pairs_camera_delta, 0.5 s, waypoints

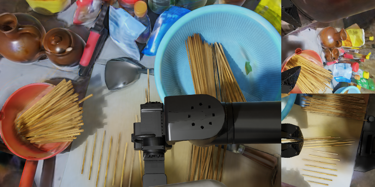R 24 126 970, -1 25 97, -100 2 -1, 3. L -405 59 895, 38 -54 75, 88 45 -12, 92. Camera 1093, 0 -24 -97

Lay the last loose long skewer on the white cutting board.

R: position x=+0 y=+63 z=+46 rotation rx=-0.4 ry=-0.1 rz=-0.6 grip=-3
